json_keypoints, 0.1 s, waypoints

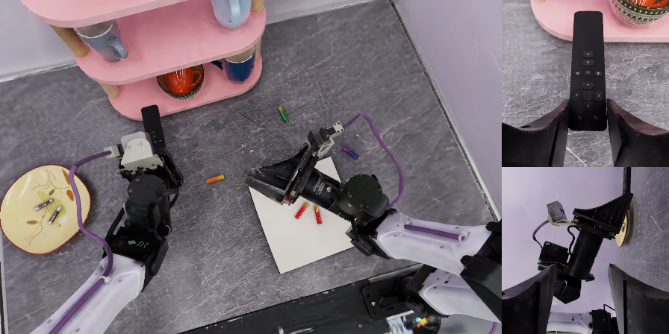R 296 -36 172, 69 73 1, 0 1 -100, 56. L 408 146 87, 93 -3 -37, 0 -100 8, 38. Camera 155 13 746, 27 -8 -96, -26 -97 1
{"right": {"points": [213.6, -122.9, 170.8, 296.1, -36.1, 209.5, 296.3, -35.6, 134.0]}, "left": {"points": [296.0, 150.0, 131.1, 407.6, 117.5, 89.5, 407.7, 175.5, 85.0]}}

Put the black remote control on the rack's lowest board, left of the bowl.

{"right": {"points": [213.6, -122.8, 171.7, 296.4, -36.0, 210.0, 296.2, -35.6, 133.9]}, "left": {"points": [299.8, 152.3, 128.4, 411.0, 145.3, 82.8, 410.4, 165.3, 82.5]}}
